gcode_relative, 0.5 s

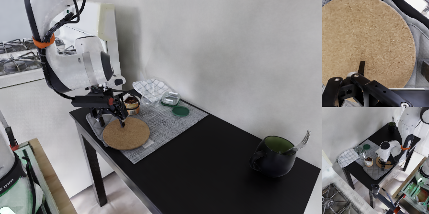R 357 138 28, 10 -15 -98, -56 81 -18, 88. Camera 95 -427 499, 57 62 -53, 75 -66 3

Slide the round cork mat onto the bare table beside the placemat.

G91 G1 X-0.6 Y-0.3 Z-8.1
